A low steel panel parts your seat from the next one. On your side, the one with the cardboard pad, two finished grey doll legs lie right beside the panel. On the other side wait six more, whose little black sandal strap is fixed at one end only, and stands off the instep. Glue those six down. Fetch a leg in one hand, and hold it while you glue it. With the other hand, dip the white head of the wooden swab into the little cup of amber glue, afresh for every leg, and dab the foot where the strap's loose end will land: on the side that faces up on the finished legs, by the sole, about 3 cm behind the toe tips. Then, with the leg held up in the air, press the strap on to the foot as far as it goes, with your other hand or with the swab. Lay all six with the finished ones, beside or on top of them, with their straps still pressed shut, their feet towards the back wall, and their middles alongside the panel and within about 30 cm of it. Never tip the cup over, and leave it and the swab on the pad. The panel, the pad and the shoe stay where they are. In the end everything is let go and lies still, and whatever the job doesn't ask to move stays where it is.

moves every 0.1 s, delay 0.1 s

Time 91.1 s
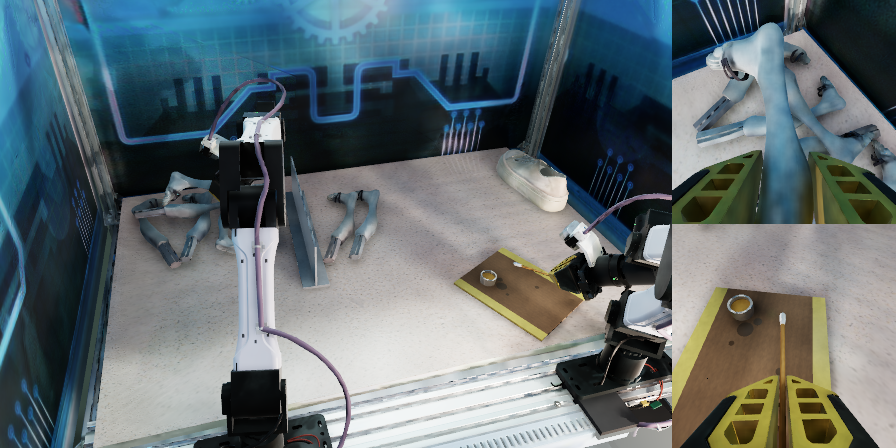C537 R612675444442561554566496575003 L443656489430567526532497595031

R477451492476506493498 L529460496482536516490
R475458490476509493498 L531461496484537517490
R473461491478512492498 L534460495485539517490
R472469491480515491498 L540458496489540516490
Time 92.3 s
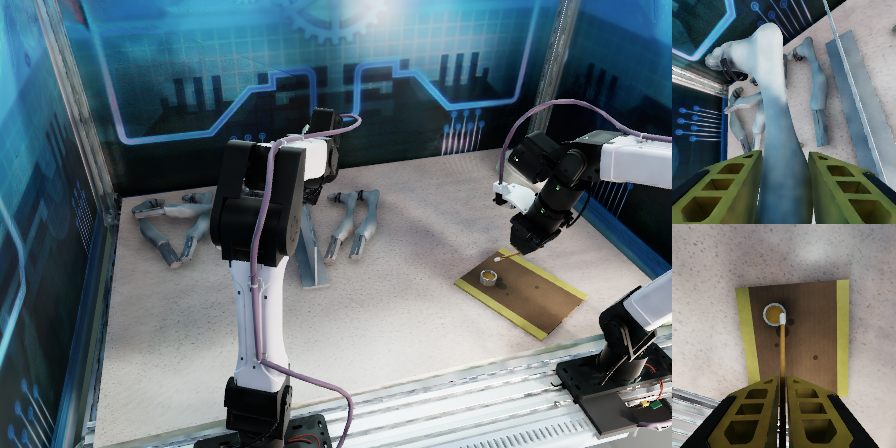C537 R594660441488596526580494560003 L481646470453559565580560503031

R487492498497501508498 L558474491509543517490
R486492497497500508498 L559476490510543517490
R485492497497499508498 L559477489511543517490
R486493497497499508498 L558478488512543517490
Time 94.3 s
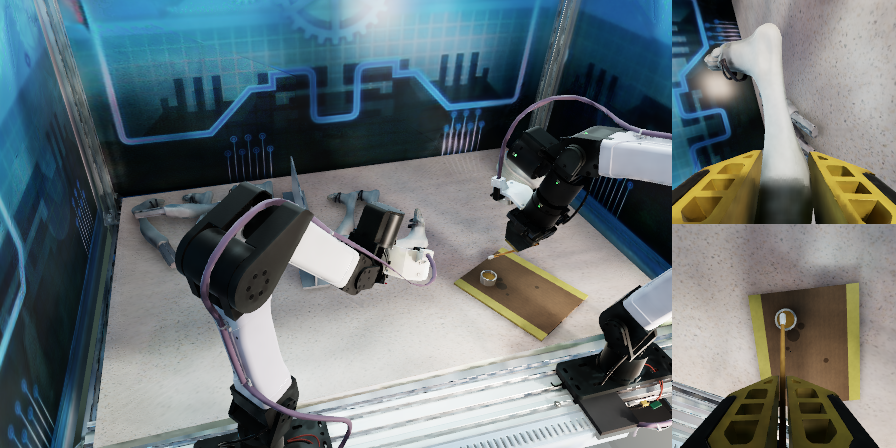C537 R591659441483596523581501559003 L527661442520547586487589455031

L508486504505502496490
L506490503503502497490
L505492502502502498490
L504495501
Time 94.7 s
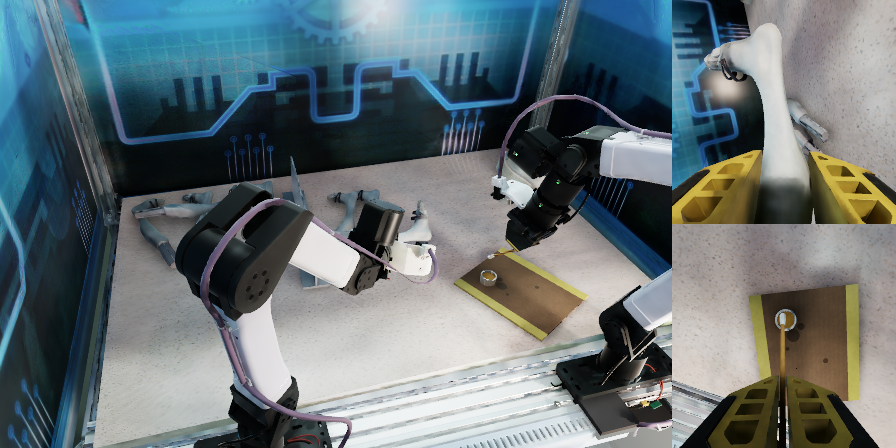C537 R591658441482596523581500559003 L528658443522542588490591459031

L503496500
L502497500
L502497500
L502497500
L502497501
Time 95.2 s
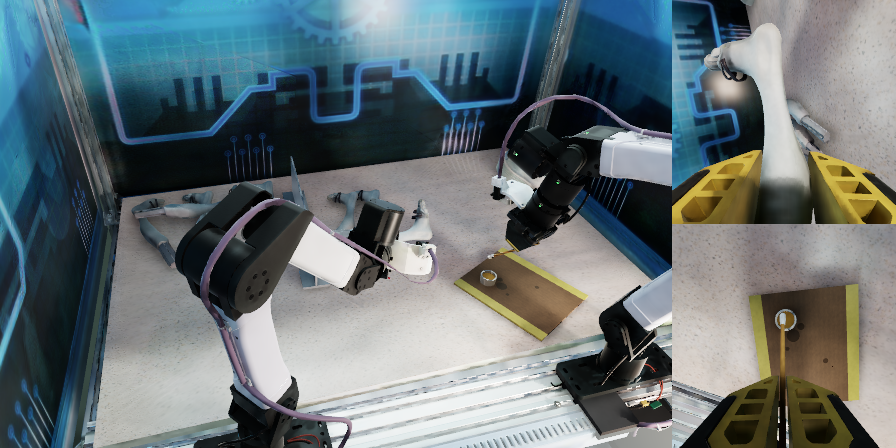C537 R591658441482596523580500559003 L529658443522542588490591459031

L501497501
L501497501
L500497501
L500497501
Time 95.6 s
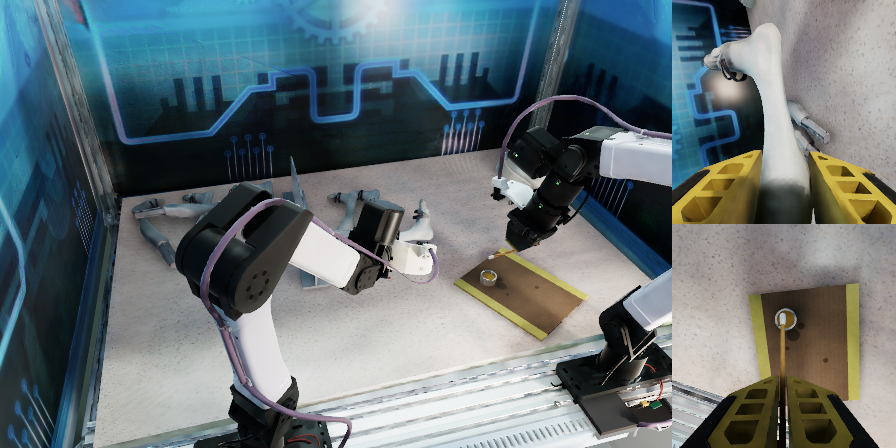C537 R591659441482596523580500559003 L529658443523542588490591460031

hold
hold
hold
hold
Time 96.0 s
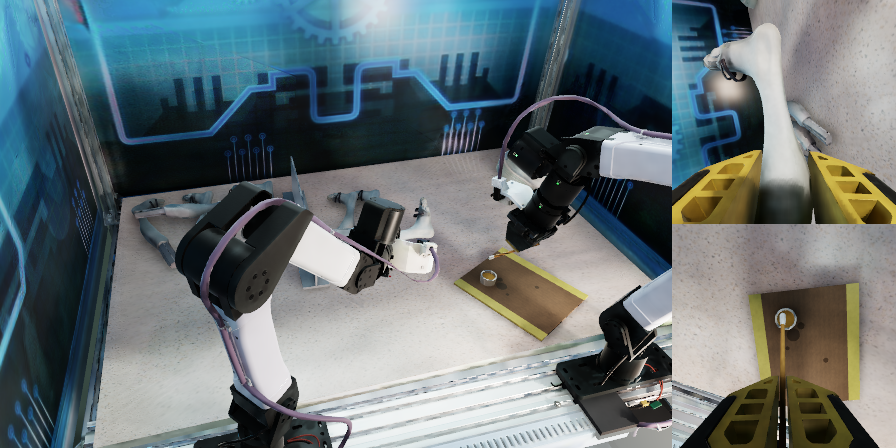C537 R591659441482596523580500559003 L529657443523541588490591460031

hold
R500503503498500498498
R500506505496500497498
R499510508494500495498
R498513511492499494498
R497512512492499494498
R496511512493499494498
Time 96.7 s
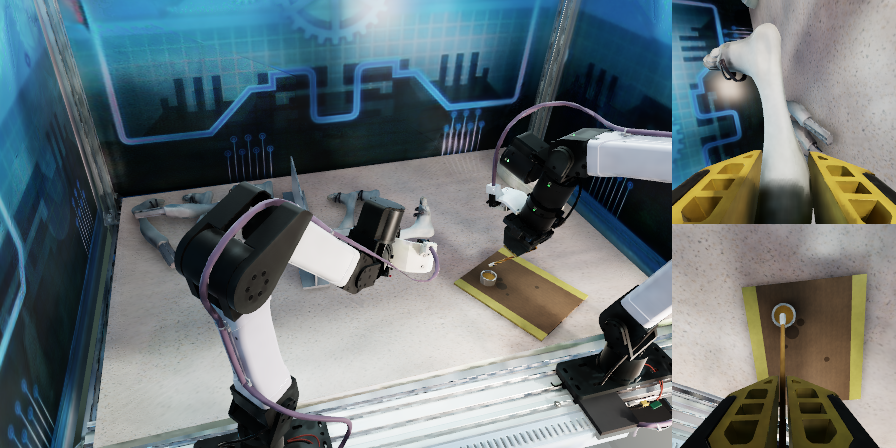C537 R592663442488598517580500560003 L529657443524541588490591460031

R497510509494500495498
R498510506494500495498
R497508504495500496498
R495507503495501497498
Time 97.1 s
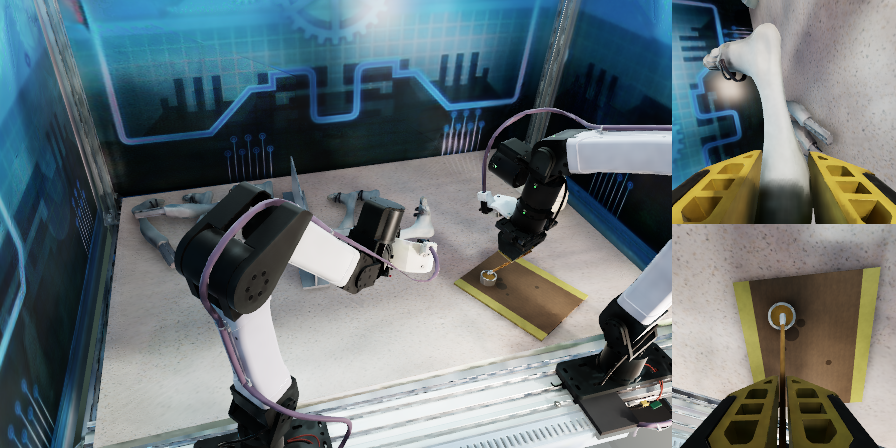C537 R591668443493599510580500560003 L529657443524541588490591460031

R495504503497501498498
R496502504
R498502503
R498502503
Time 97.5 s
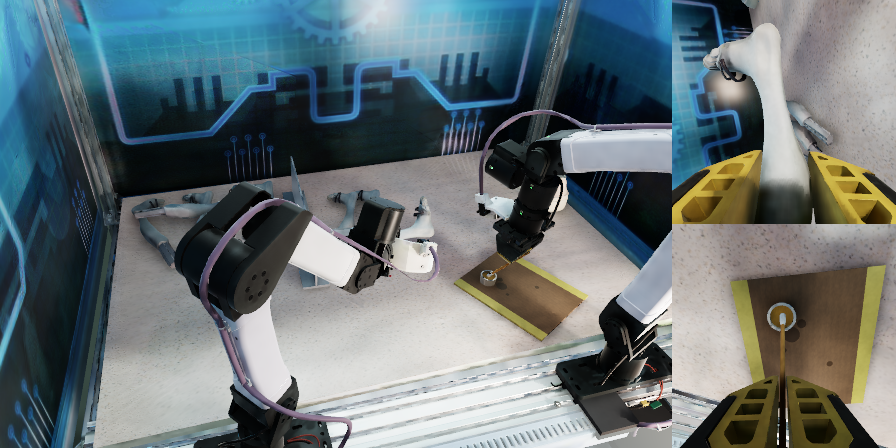C537 R591669443494599508580500560003 L529657443523541588490591460031

R498502503
R497502503
R498502502
R499502500
R500502499
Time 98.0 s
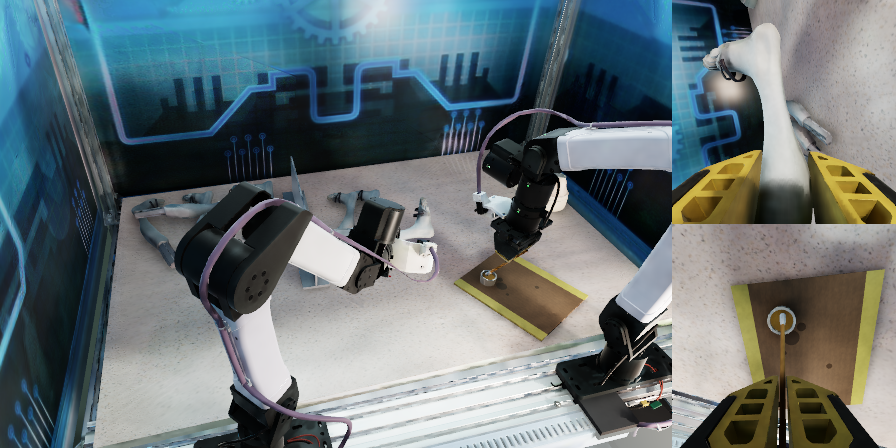C537 R590669444494600508580500560003 L529657443523541588490591460031

R501502499
R501502499
R501502499
R501502499
R501502499
R501502499
R501502499
R501502499
R503495495502500502498
R506489492505500504498
R507481490509500506498
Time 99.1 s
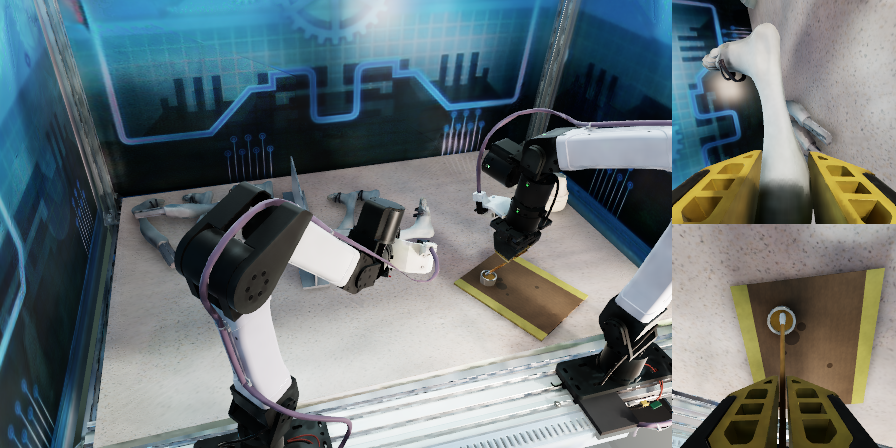C537 R590669444494600507581500559003 L529657443523541588490591460031

R508473489512500509498
R503463494515497510498
R500460497516494510498
R497465497512485503498
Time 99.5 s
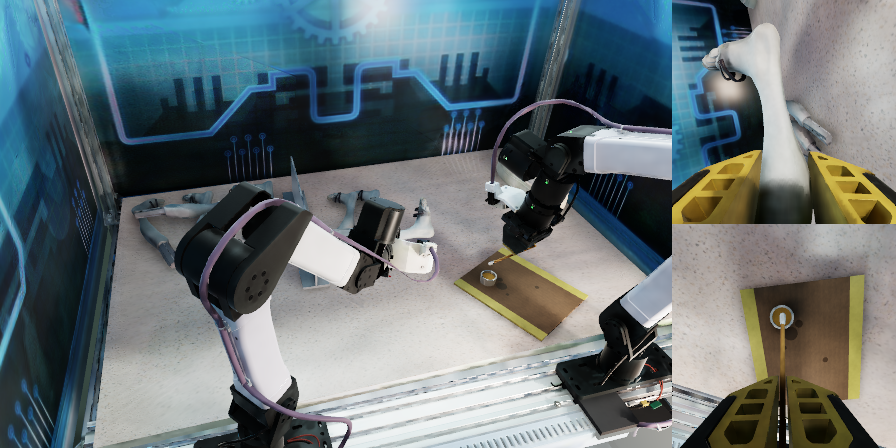C537 R591661442486597518581500559003 L529657443523541588490591460031

R495469498510476498498
R493467500510467493498
R493464503511461491498
R491463504512457489498
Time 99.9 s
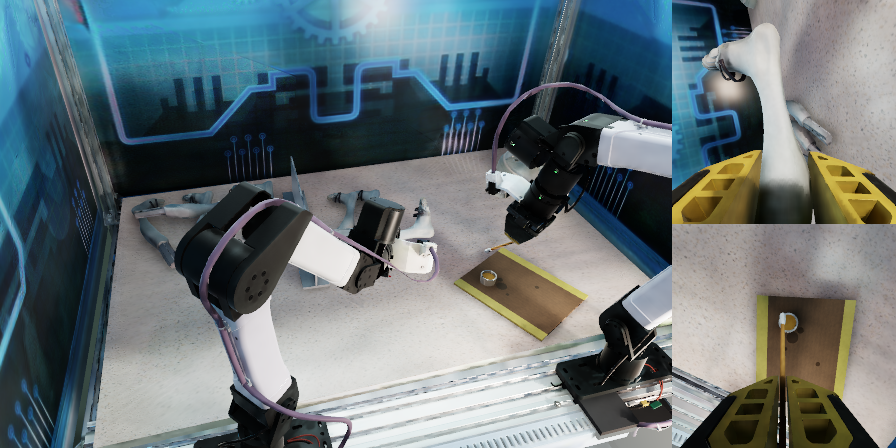C537 R589653442482596523567495574003 L529657443523541588490591460031

R491464504513455488498
R488463505514454488498
R487462506515454488498
R484461508516454489498
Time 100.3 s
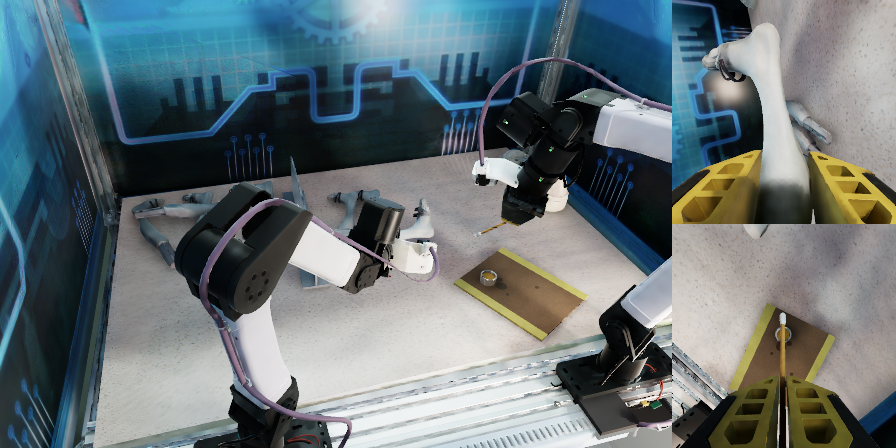C537 R583643443481595525531482593003 L529657443523541588490591460031

R482462508517454489498
R481465508517454488498
R481468508517454487498
R483474508516454486498
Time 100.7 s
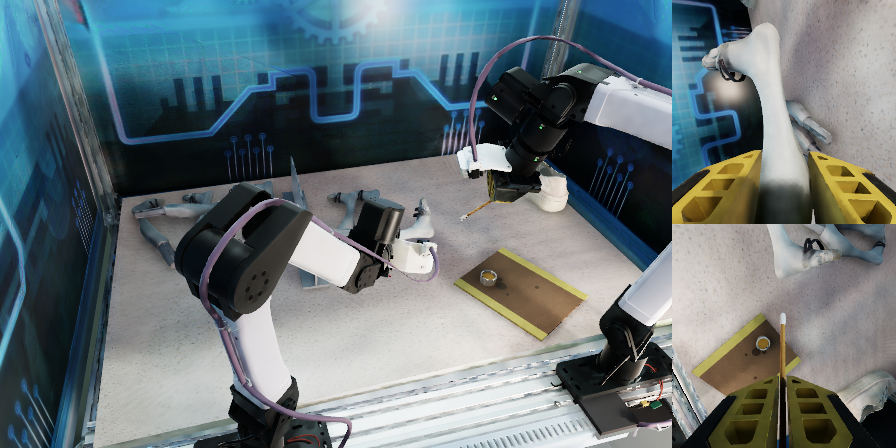C537 R576633446478593529488468594003 L529657443523541588490591460031

R486478508515455485498
R488483507514457485498
R489486506514459486498
R487490508513464488498
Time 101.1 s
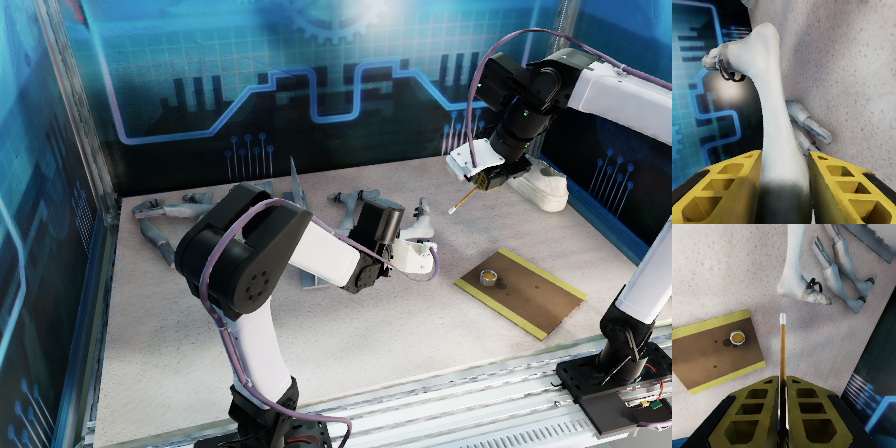C537 R569629449477593530448463577003 L529657443523541588490591460031

R485490510513468491498
R488498511509478494498
R491505511506487496498
R494502510506493499498
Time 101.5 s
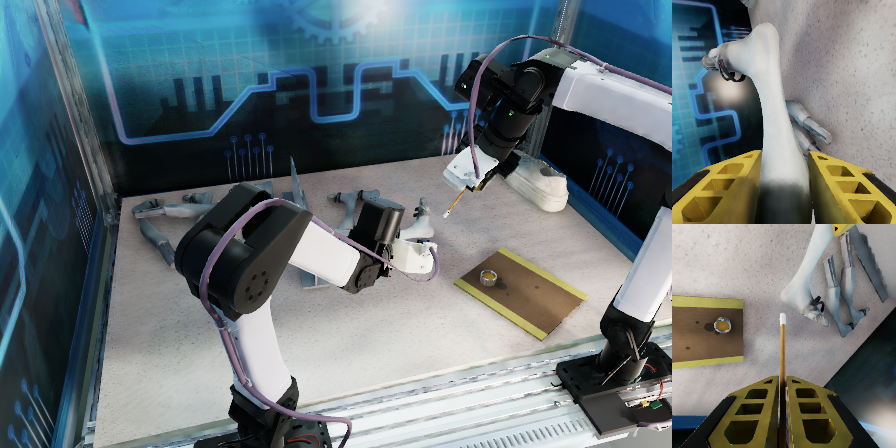C537 R565630451479593529426466558003 L529657443523541588490591460031

R496498508505495501498
R498496505505496501498
R499496504504497501498
R500496503504498501498
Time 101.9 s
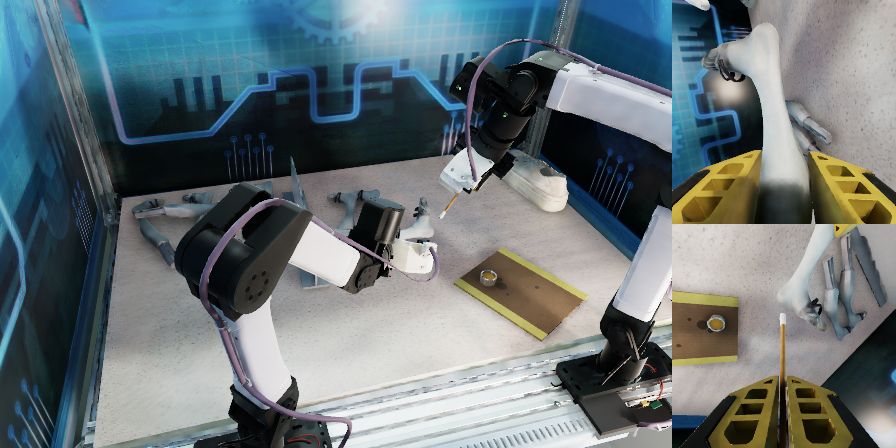C537 R564631452479593529424466555003 L529657443523541588490591460031

R500496503504498501498
R501496503503498501498
R501496501503499501498
R501495501
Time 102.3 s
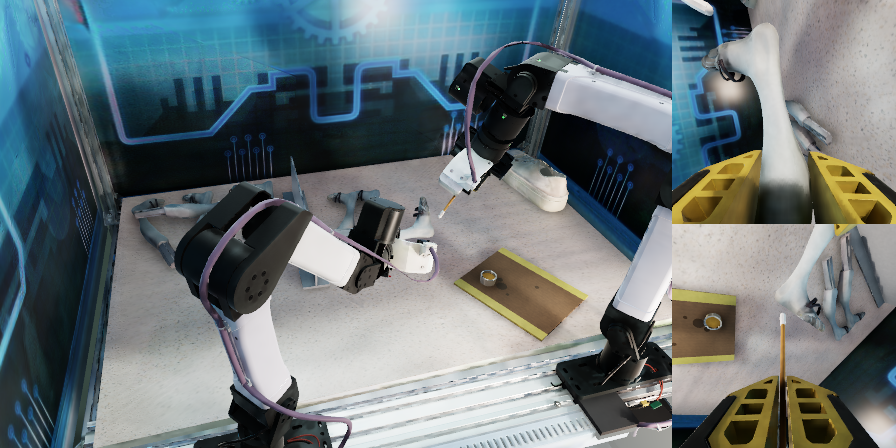C537 R564632453479593531423465553003 L529657443523541588490591460031

R502495500
R502494499
R502495499
R501496499
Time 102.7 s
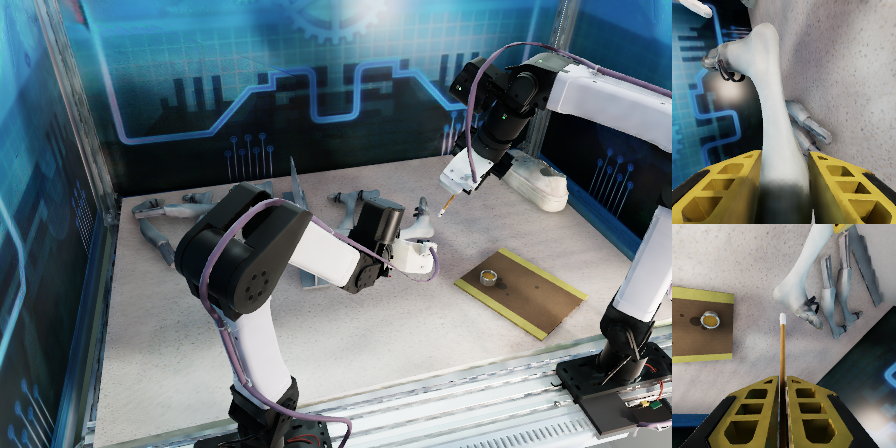C537 R564631453478592532423464552003 L529657443523541588490591460031

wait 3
R498501500
R495502501
R492503502
R488504503
R487505504
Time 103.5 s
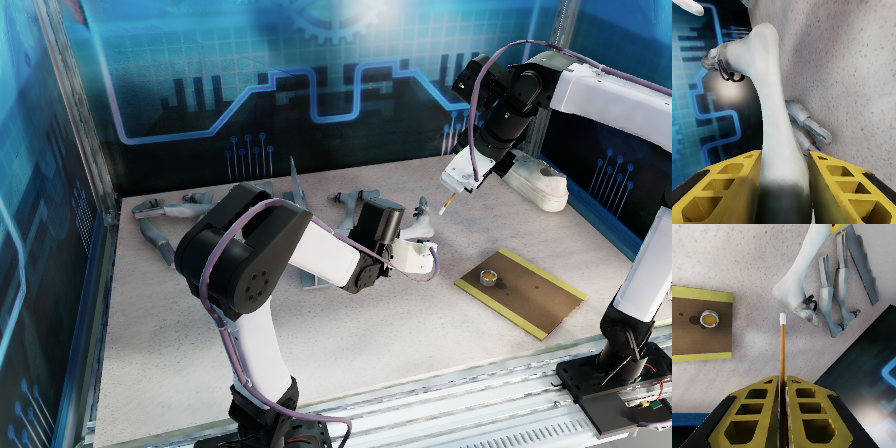C537 R564630453478592533423463552003 L529657443523541588490591460031

R487507507
R488506509
R488506509
R489505510
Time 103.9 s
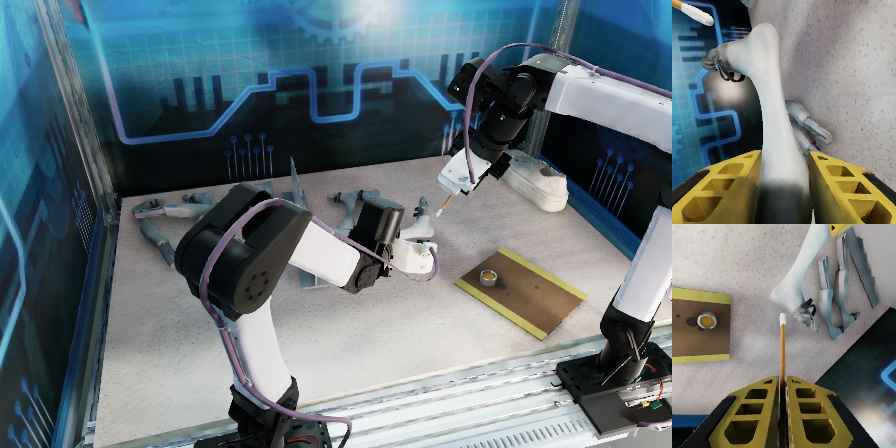C537 R562632453478592532422463551003 L529657443523541588490591460031

R489505510
R490504509
R491502508
R492501507
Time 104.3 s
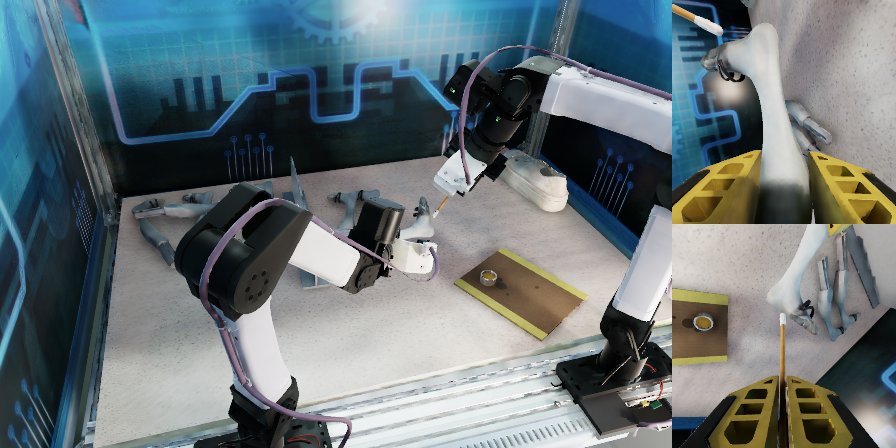C537 R561633454478592532422463551003 L529657443523541588490591460031

R492501506
R492501506
R492501506
R494502505
R497501502
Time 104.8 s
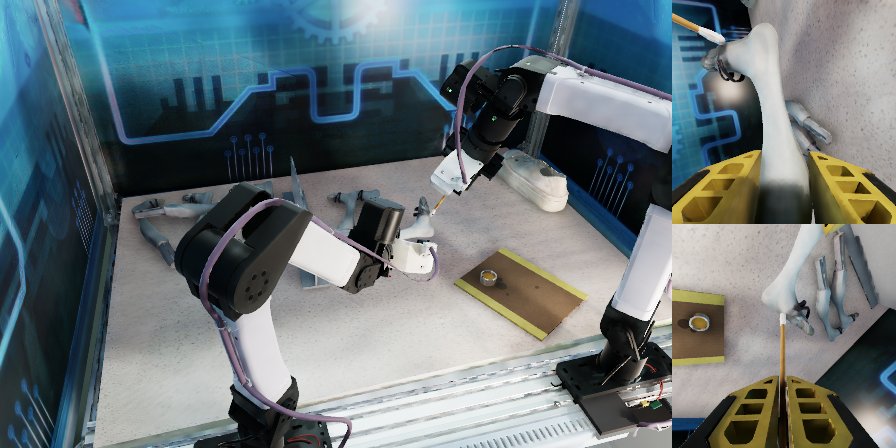C537 R560633455478592532422463551003 L529657443523542588490591460031

R498500501
R498500501
hold
hold
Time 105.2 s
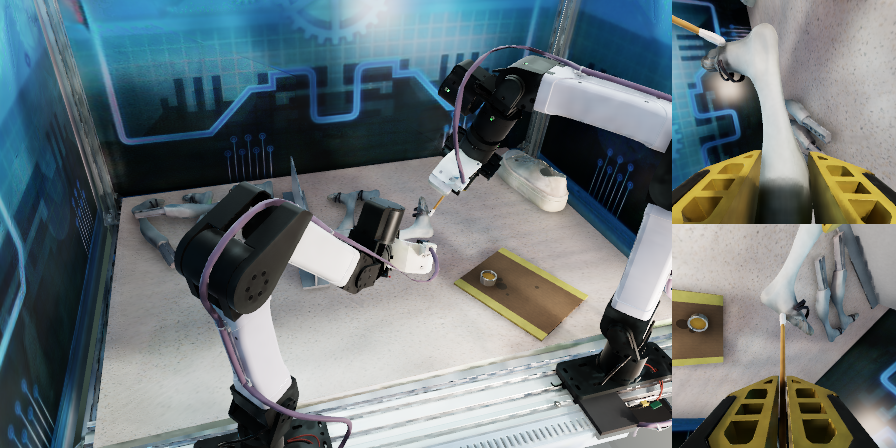C537 R560633456478592532422463551003 L529657443523542588490591460031

hold
R504494494500499500498
R509489488500499498498
R512484483
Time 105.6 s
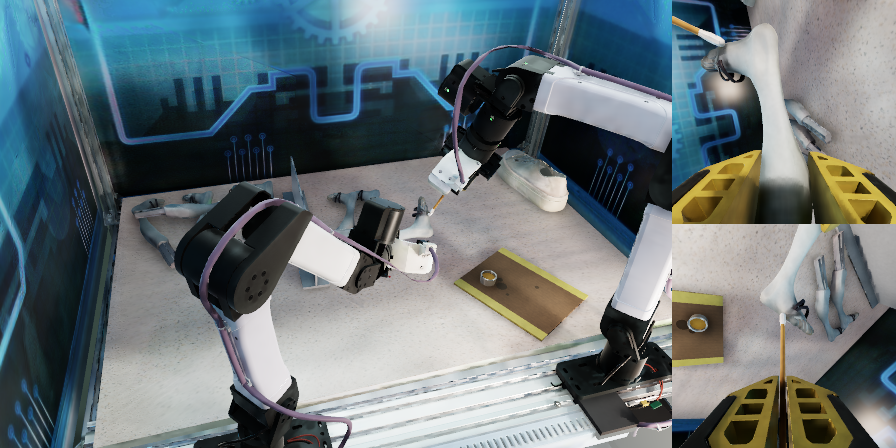C537 R559633456478592533423463552003 L529657443523542588490591460031

R516481477499500499498
R505484478498500498498
R493486482498500497498
R480492488499500497498
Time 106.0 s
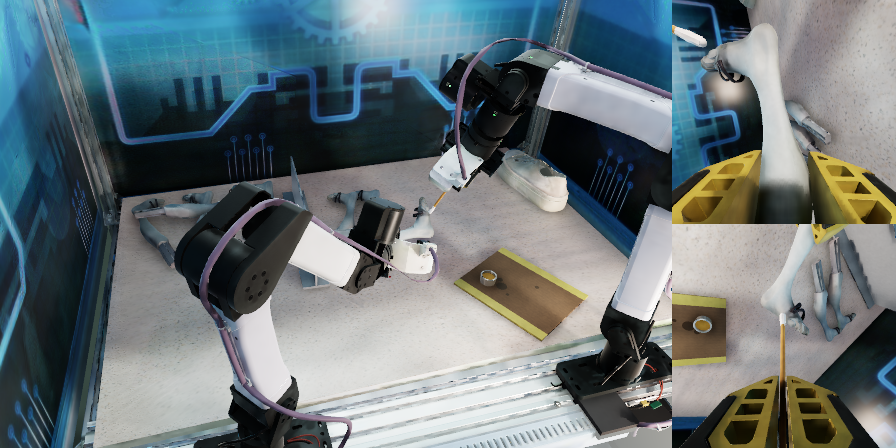C537 R558628453477592533423462552003 L529657443523542588490591459031

R473505494498501495498
R475518504497501495498
R477518514499501497498
R488518517
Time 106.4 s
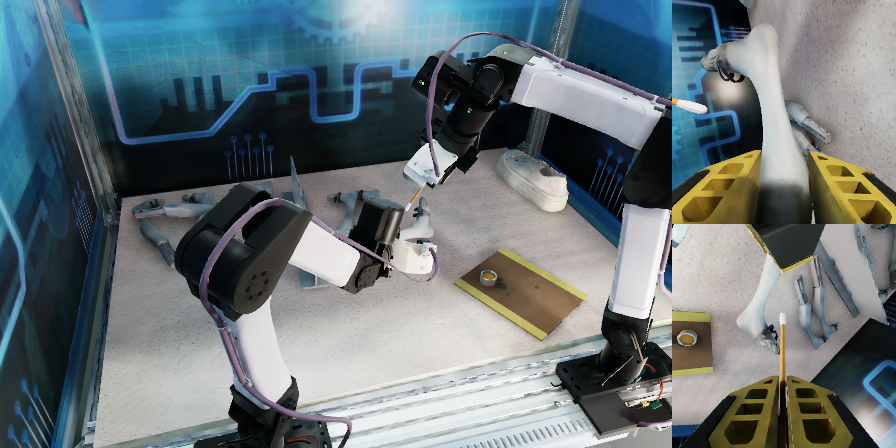C537 R547629453476592532423462551003 L529657443523542588490591459031

R493518517
R502516512
R509518508500499497498
R510515502499498496498
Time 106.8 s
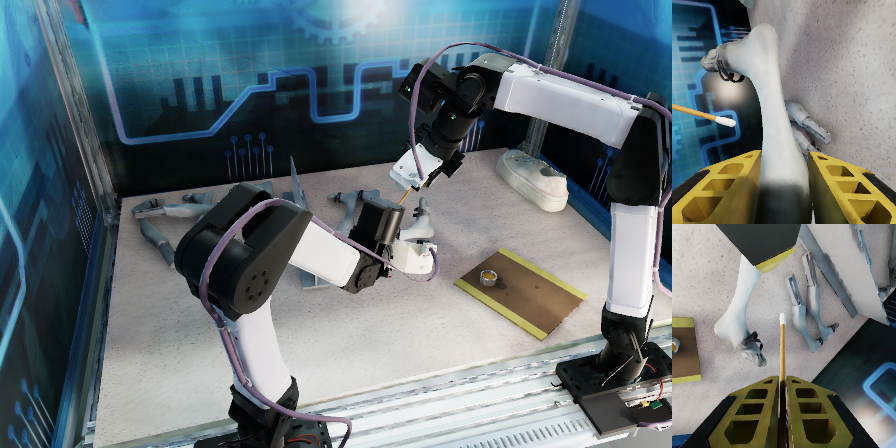C537 R543633458476591533425461553003 L529657443523542588490591459031

R508508499500497497498
R507506497500497497498
R508506497499497497498
R508505496499497497498
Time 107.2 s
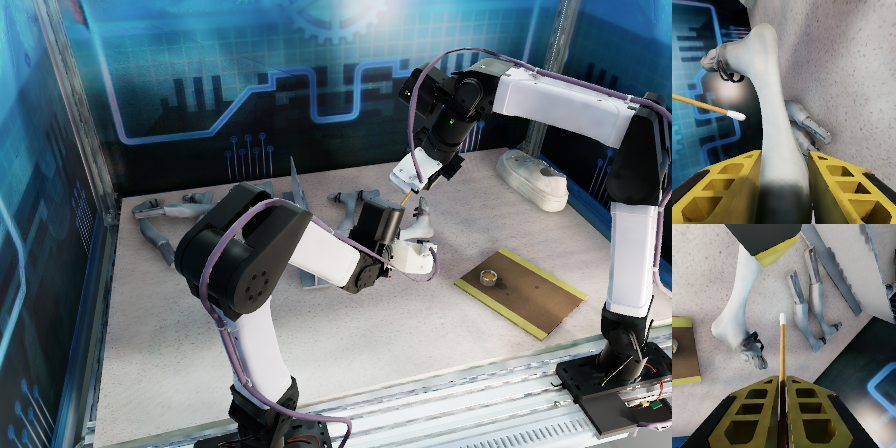C537 R544635459476591533425461553003 L529657443523542588490591460031

R508505496499497497498
R507504496499497497498
R505499497
R504497498
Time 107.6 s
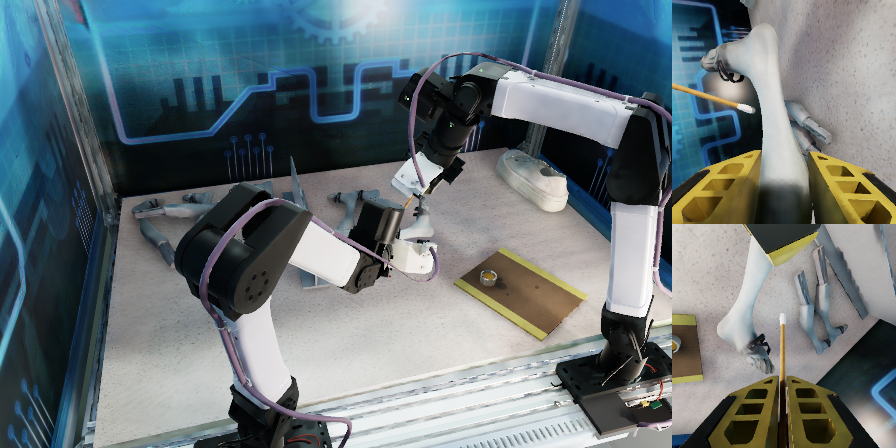C537 R545637458478592532423464552003 L529657443523542588490591460031

R504496498
R504496498
R503497498
R503498498
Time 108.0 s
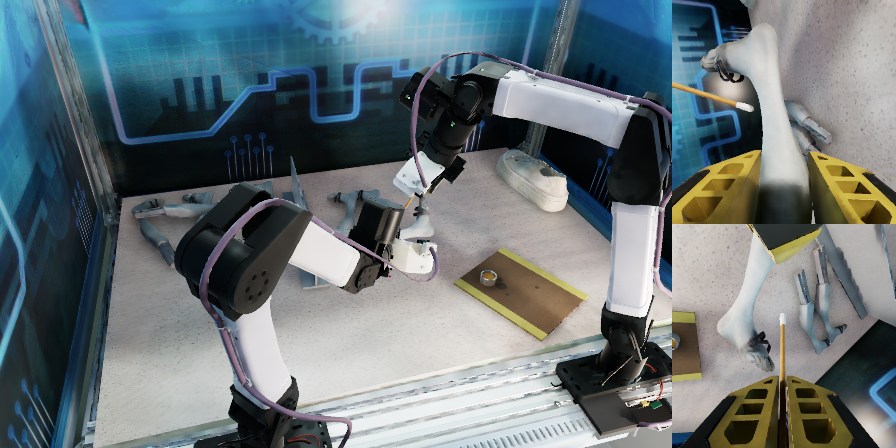C537 R545637459478592532422463551003 L529657443523542588490591460031

R502500498
R502501498
R501501498
hold
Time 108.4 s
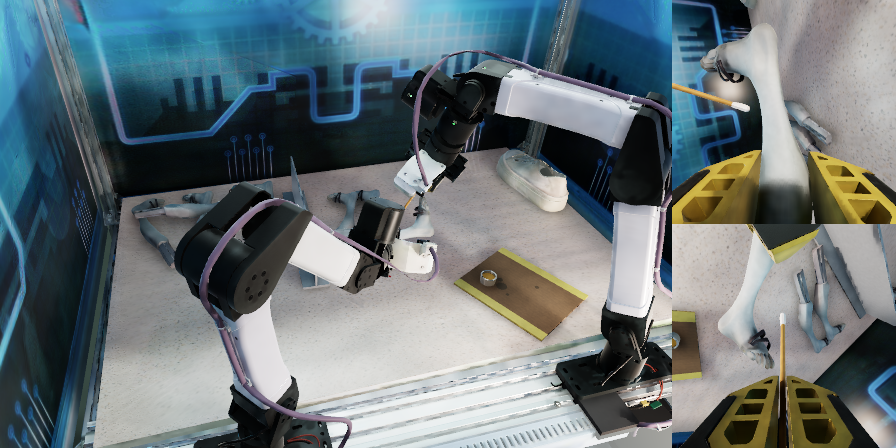C537 R545636458477592533422463551003 L529657443523542588490591460031

hold
hold
hold
R504501500
R508501501
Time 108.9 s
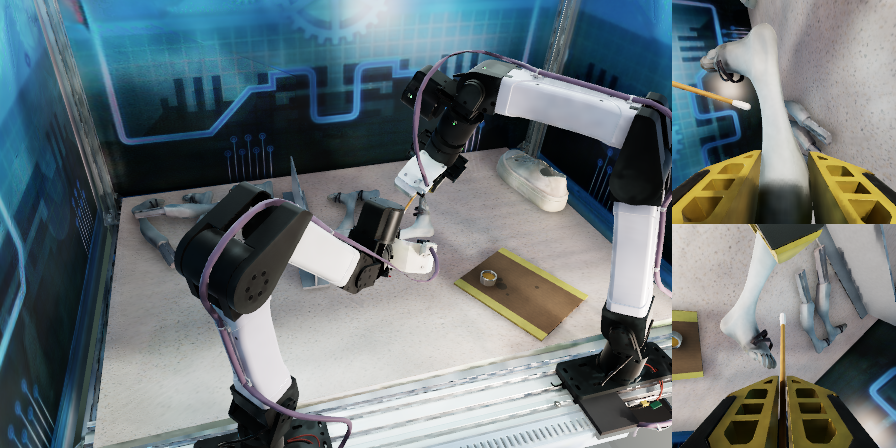C537 R546636458478592532422464551003 L529657443523542588490591460031

R512500500
R512498501
R510497500
R509497500
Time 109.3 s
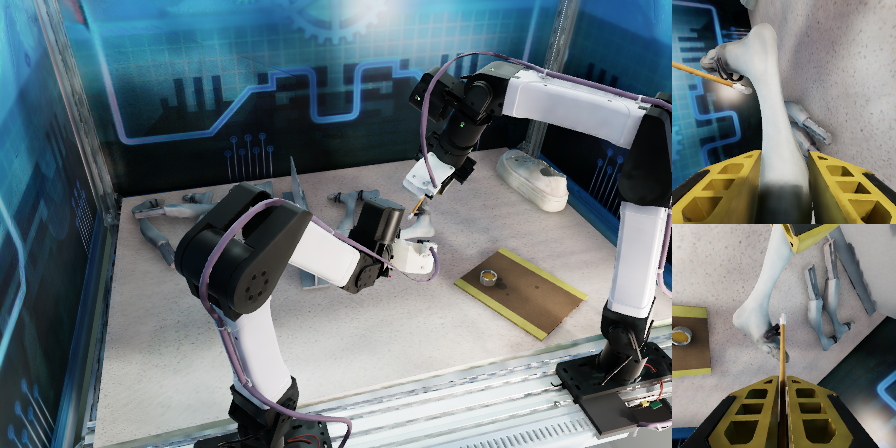C537 R550637457480593532422465552003 L529657443524542588490591460031

R509498501
R509498501
R510498501
R512498500
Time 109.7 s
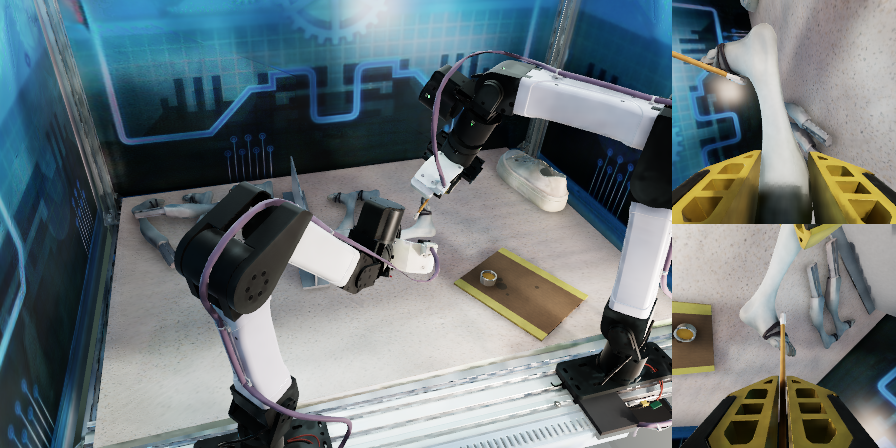C537 R553636457478592532422464551003 L530657443525541588490591460031

R513496499 L498501500
R515495498 L498501500
R516493496 L498501500
R518493493499500497498 L497501500
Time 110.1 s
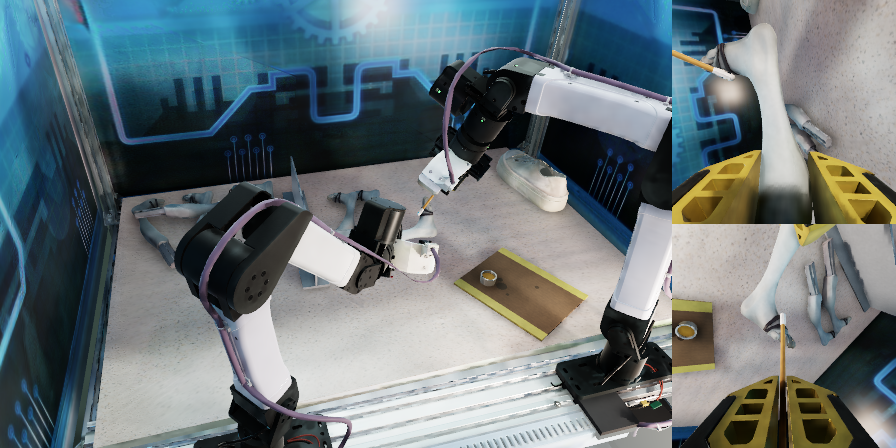C537 R555633456475591533423461551003 L530657443525541587490591460031

R517491490499500497498 L497501500
R516489489499500497498 L498501500
R510491493
R505493498
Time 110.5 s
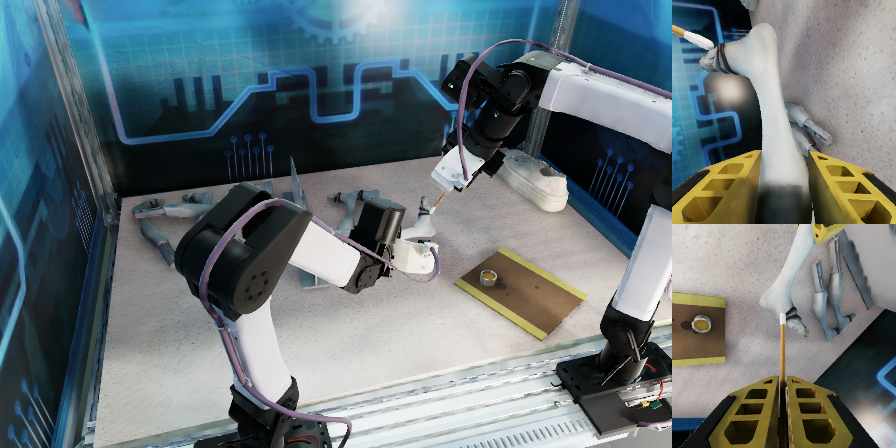C537 R560630453477592532423463551003 L530657443524541588490591460031

R501495501
R499495502
R498494503
R498494503
R498494503
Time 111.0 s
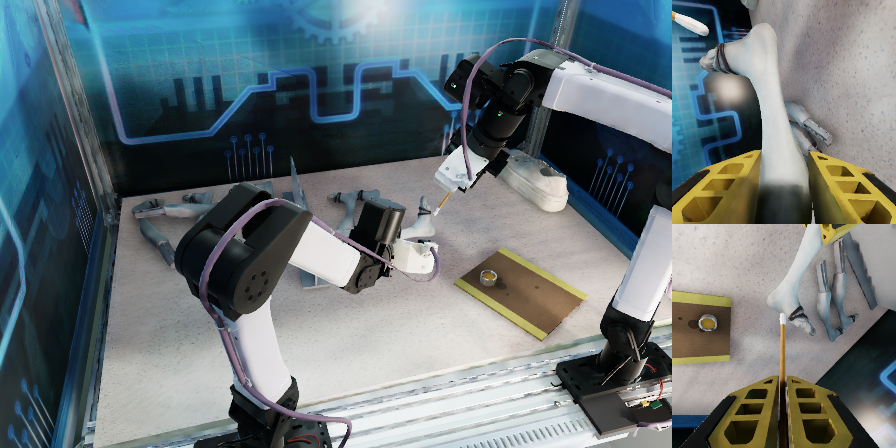C537 R561630452478592531422464552003 L530657443524541588490591460031

R498495503
R499497503
R499499502
hold
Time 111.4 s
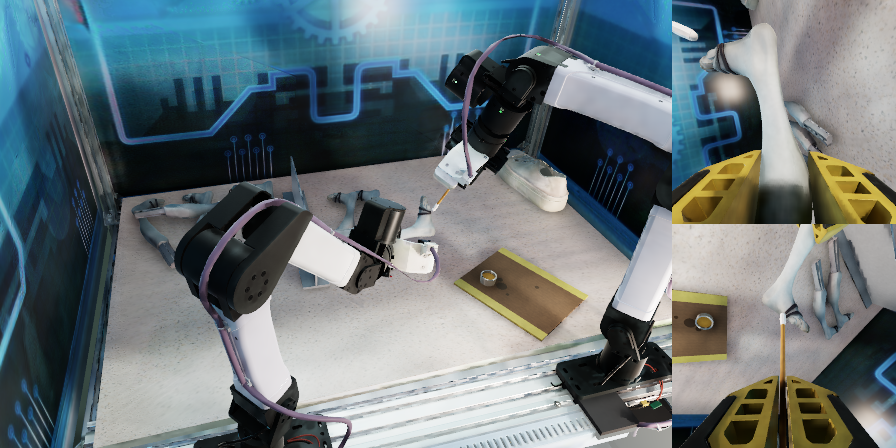C537 R561628453477592533423462551003 L530657443524541588490591460031

hold
R500502500
R500502500
R500502500
